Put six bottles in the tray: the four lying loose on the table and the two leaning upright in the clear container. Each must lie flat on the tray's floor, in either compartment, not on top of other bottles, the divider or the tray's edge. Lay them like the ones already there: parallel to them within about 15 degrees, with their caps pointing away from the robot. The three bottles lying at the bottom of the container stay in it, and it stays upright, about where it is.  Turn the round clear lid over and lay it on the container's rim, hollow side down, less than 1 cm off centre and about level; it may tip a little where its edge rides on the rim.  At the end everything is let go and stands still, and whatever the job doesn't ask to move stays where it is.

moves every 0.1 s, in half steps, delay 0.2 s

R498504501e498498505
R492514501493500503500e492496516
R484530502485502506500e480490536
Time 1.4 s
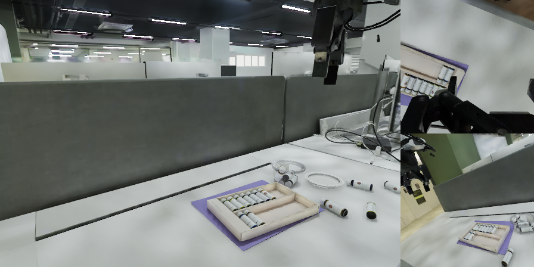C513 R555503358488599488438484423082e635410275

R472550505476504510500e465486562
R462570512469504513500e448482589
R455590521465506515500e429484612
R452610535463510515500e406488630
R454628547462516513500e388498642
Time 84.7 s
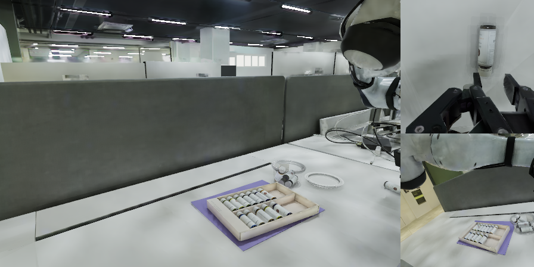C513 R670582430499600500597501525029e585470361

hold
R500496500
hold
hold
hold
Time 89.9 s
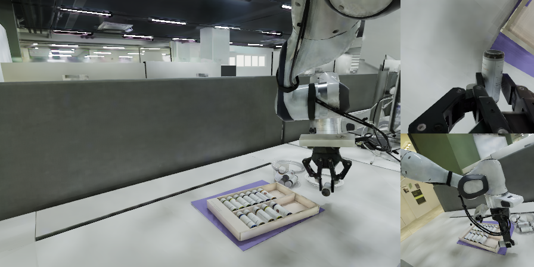C513 R593585415506599486413512547023e557456329

R386476439484378519490
R406494450487398516490
R426512463490416513490
R460532482495446509490
R485546495497468503490
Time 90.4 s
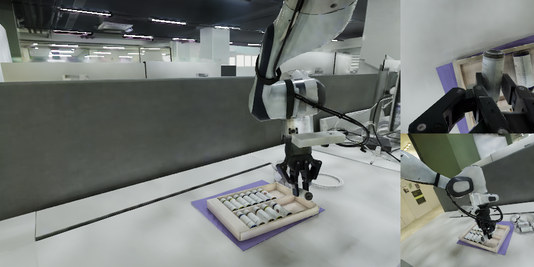C513 R570583406507598481403503477023e556450322

R503538503498482501490
R514526507500490500490
R514516507500492500490
R510508502500494500490
R506506500500494500490
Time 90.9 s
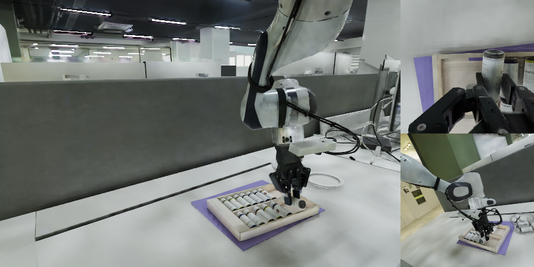C513 R565589405508598481408500462023e556452323

R506504498500494500490
R506506498
R506504498
R506504498
R504502498
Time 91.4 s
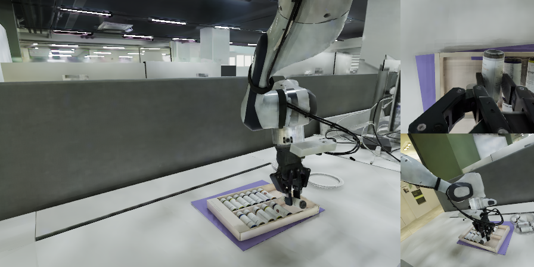C513 R566589405508598481409500460023e556453323

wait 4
R499498507
R498498516
R496498521503500501490
R493500525503500503490
R491502521509500505490
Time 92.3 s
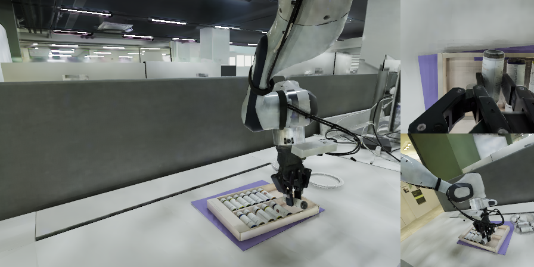C513 R567590406509598481409500459023e556453324

R491506515513500505490
R492508508516500507490
R497510499516500508490
R497508497518500508490
R494506496519500509490
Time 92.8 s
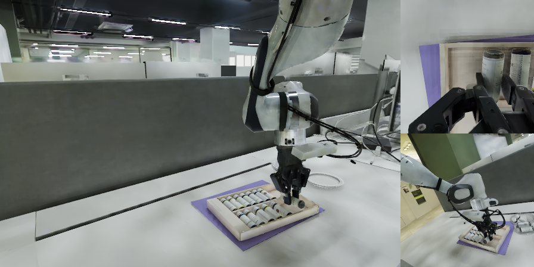C513 R566591409505599487409500460023e556453324

R491504493516498508490
R491504493514498507490
R490502491509498505490
R491502489506500504490
R492498490
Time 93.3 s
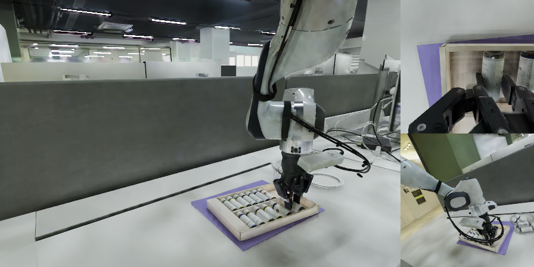C513 R567595410502600498409501459023e555453323

R492494490
R492492490
R492492490
R492492490
R492492490
R492492490
R494492492
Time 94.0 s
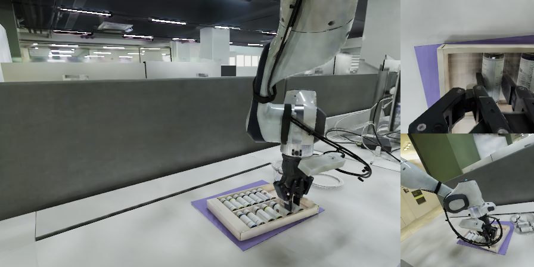C513 R567596409501600500408501460023e555453323

R495494493
R498496494
hold
hold
hold
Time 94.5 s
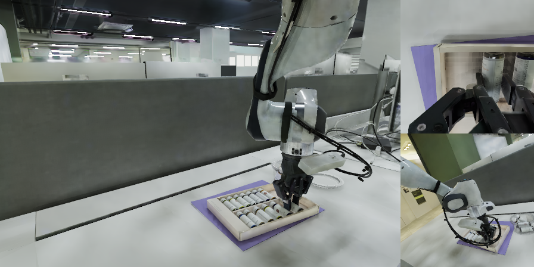C513 R566595408500600500409500460023e556452323

hold
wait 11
R503502501500500500514
hold
hold
R499500503500498500496
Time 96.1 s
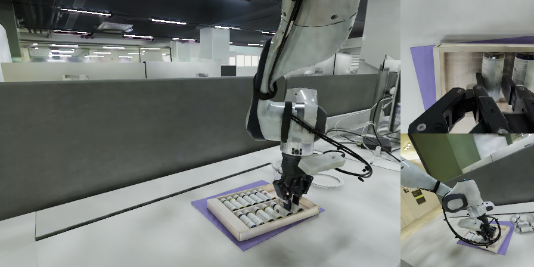C513 R566595408500600500409500460025e556452322

R488496503500498500490
R480494499500498500490
R475490497
R474486495
R474478495
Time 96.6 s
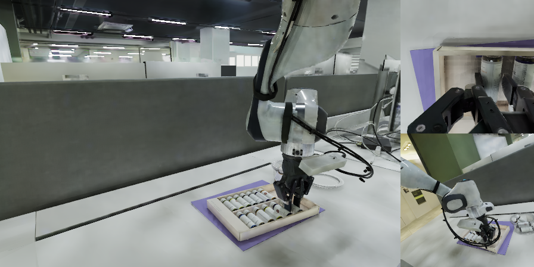C513 R565595407500600500409500459026e555452322

R476470495
R482440494498506501500
R487410495496506502500
R502404525499540513500
R513410553502572525500
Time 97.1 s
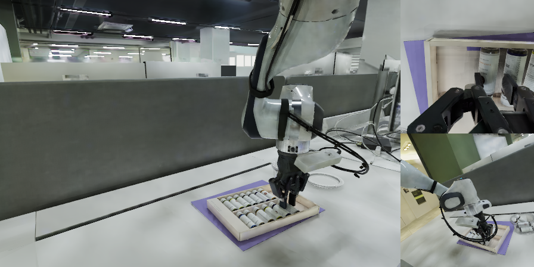C513 R562591408501600502410502457026e555450319

R526432578501598534500
R531450595502610540500
R530462604499616546500
R523466614496616549500
R518466618491616551500
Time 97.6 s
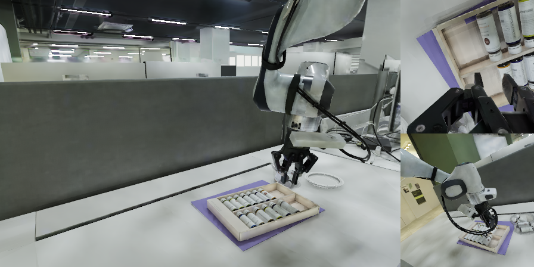C513 R567578419489599509401489504026e560444320

R516466623488614555500
R515468626484612556500
R516472628481610560500
R515480619478602557500
R514486613475594556500
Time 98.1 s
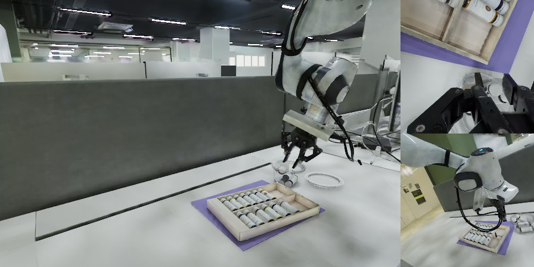C513 R574570439469592522437462567026e567444332

R507514586481568543500
R500540563484544530500
R492544538490524517500
R488536524491514510500
R486522519494508507500
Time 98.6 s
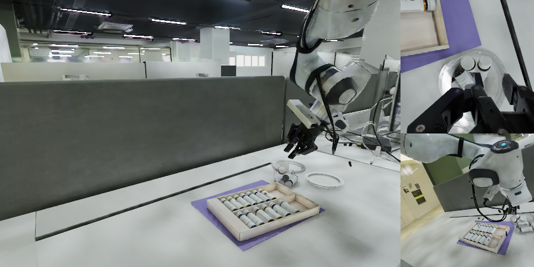C513 R578569454457584532485459590026e573447341

R486510519496506506500
R488504518496504506500
R492502516496504506500
R495504513495502504500
R499506507
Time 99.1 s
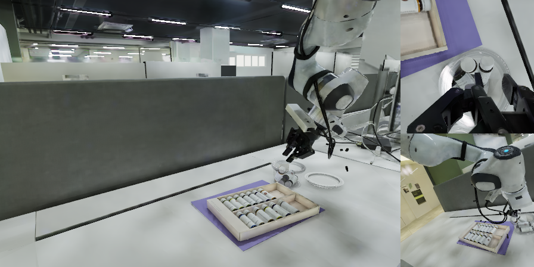C513 R577572456457584532490460591026e572450343

R501506502
R501504497
R498502496
R498498496
R498498496
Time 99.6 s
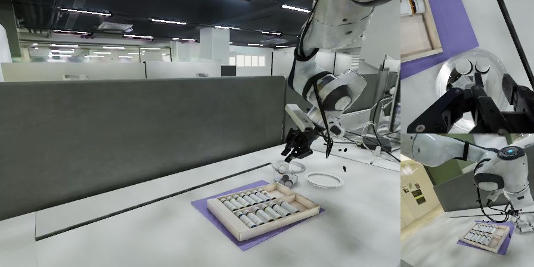C513 R577573457455584531492461592026e573452345

R501498497
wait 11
R492508501
R484518504501496502500
R479526507
R476534510499494503500
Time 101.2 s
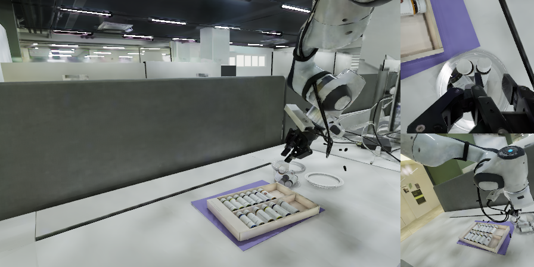C513 R576573457456584531491462592026e573452345

R478534515
R484532519
R489530522
R489526522
R489524522
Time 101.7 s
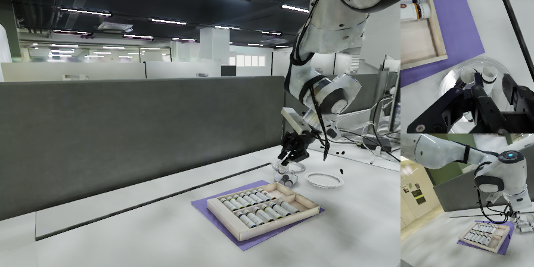C513 R573576456454584528488463592026e573454346

R487526521
R486528519
R485530517
R486528514
R490526513
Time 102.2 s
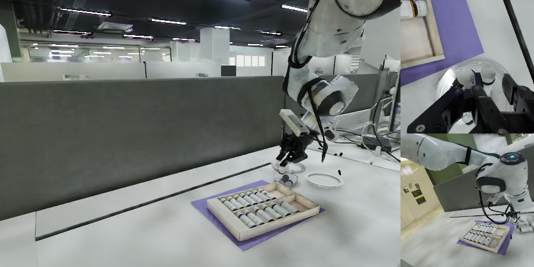C513 R572578458454584528488463592026e573456347

R491524510
R491524510
R492522508
R492522508
R494520507
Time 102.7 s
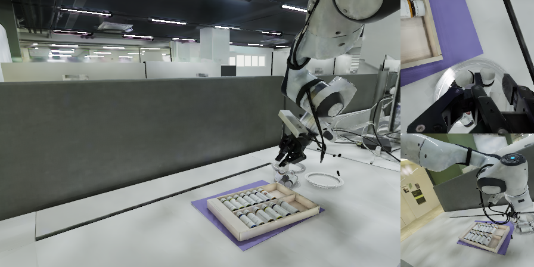C513 R572578459454584528488463592026e572457347

R498514505
R500508504
R499506503
R501504502
hold
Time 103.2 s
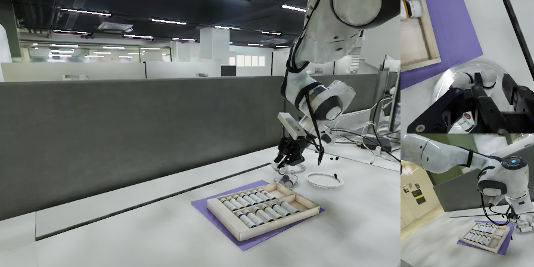C513 R571580460454584529489462592026e572459348

hold
hold
R500502500501498497473
R500500500501498497473
R500500500501498497476
R500498500502500499479
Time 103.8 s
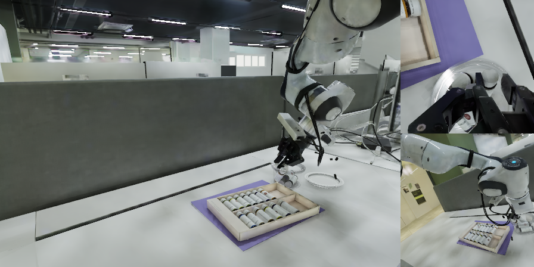C513 R571581460454584529489462592022e572459348

R500498500502500499479
R500498500502500499479
R501484497
R502472495
R504440488
R505410481
R505374470
R504348462
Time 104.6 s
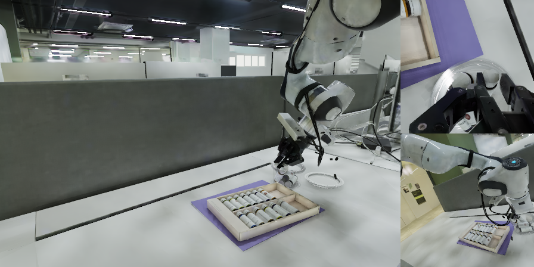C513 R571580460454584529488462592021e572458348

R508346425479516496490
R513356391458532493490
R517392357438550487490
R511430374449544491490
R515456359441554483490
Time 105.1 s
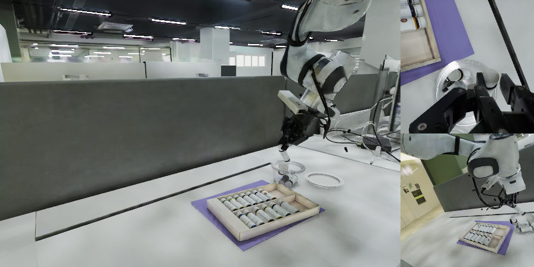C513 R573559455461589525492470595021e572445338

R525476347433566474490
R534482330425578464490
R536482325427586454490
R538482326431588444490
R544490330438588433490
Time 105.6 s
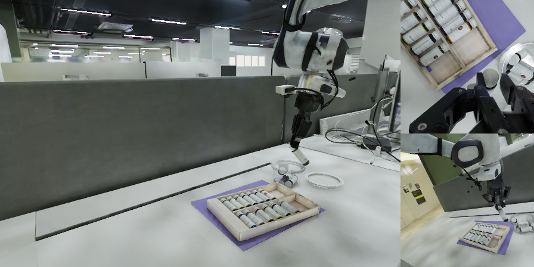C513 R574554431480598498525507597021e568438326

R548498333441586425490
R548536348449580424490
R547568364457572423490
R543604394467556431490
R538628415476544441490
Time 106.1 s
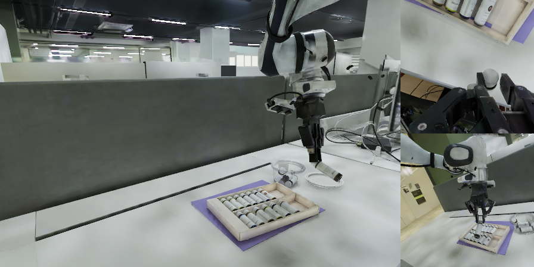C513 R578557400506593463573521565021e558444318

R529626440483532453490
R522614459487528464490
R514584481491520478490
R506560498495516489490
R499534507498514496490
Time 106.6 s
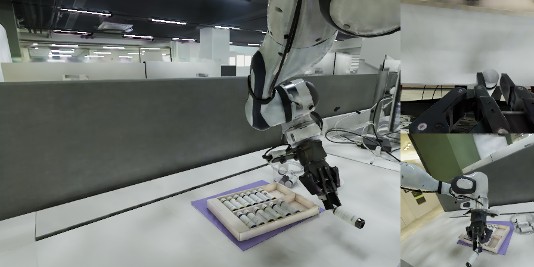C513 R583583385525582448588503547021e549464319

R493516509499512498490
R491508510500510500490
R490508508500510500490
R492502506502510499490
R493494505502510499490
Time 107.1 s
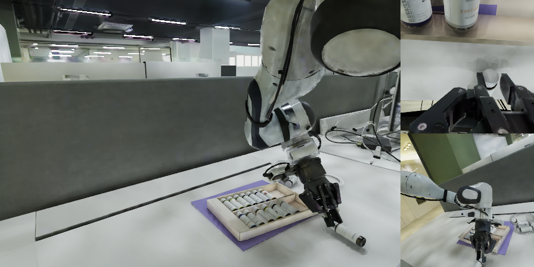C513 R585593384526580446589501545021e547473322

R494488507502508499490
R494486507502508499490
R494486507502508499490
R494486507502508499490
R494486507502508499490
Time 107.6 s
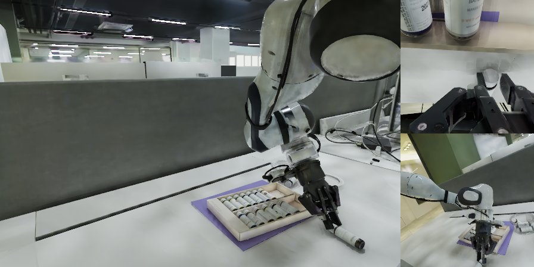C513 R584594384526580446590501544021e547474323

R495486504502506499490
R496486500
R496488495
R495490493
R496492491
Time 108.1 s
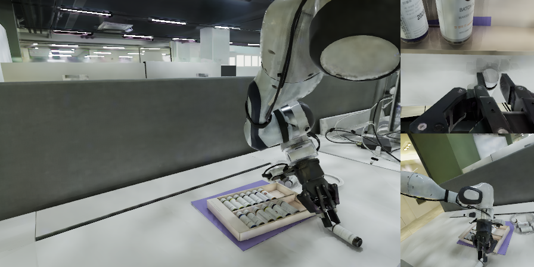C513 R584594386525581446591499542021e548474324

R499494492
R501496493
R504498494
R505498496
R503500497
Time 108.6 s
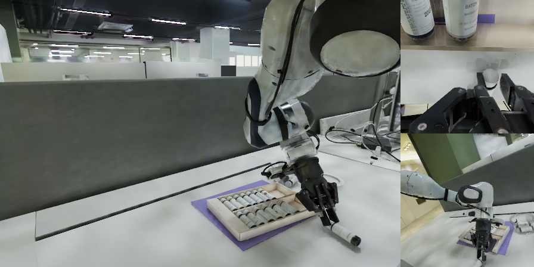C513 R583593386524580446591500541021e548473324

hold
hold
hold
R502500499500498500532
R502500499500498500532
R503498501500500500531
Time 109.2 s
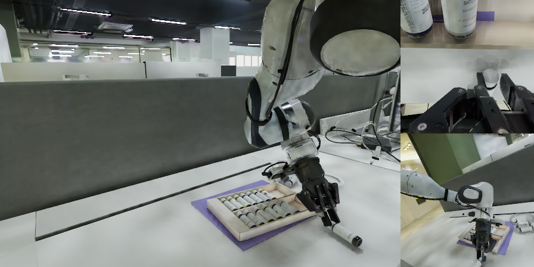C513 R583593385524580445591500540021e548473323

R503498501500500500524
R504498498508500503515
R502498495516498508507
R503496492527498513500
R502496490535498516500
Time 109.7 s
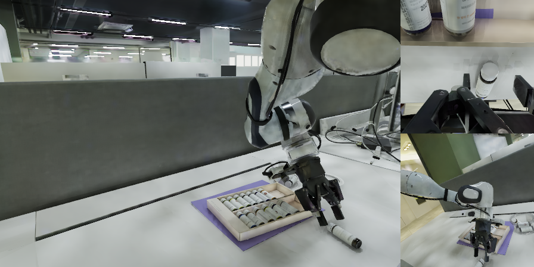C513 R584592385524581446592500540052e548472322

R504494488538498519500
R505492487538498519500
R505492487538498519500
R506492489540498518500
R508498488540498518500
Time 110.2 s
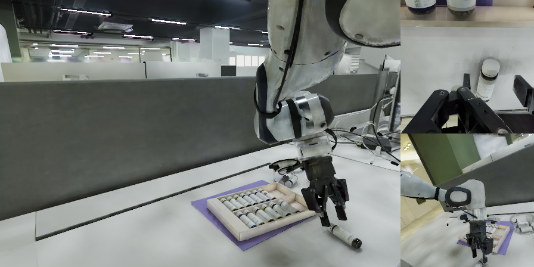C513 R584592383517591463592500540052e545466311

R508502488540498518500
R511510485537498517500
R511518485537498517500
R511524485534498514500
R510526487531498511500
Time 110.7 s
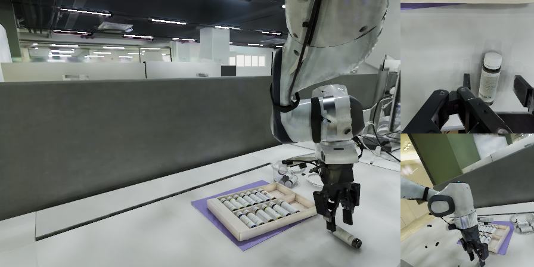C513 R585592380506599484592501540052e545459300

R507516495522496506500
R502508506514496503500
R499500513510496502500
R496498517508498503500
R496498517507498501500
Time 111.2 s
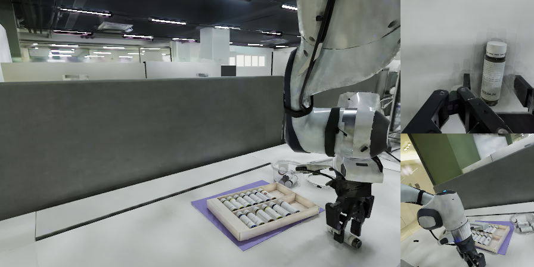C513 R587596375501600496592501540052e545458295

R498498516507498501500
R497500514505498502500
R499502509
R500504504
R502504504
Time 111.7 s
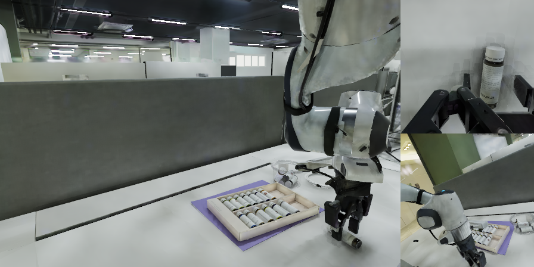C513 R587596377500600499591500541052e546457295

hold
hold
R497500503
R496500502
hold
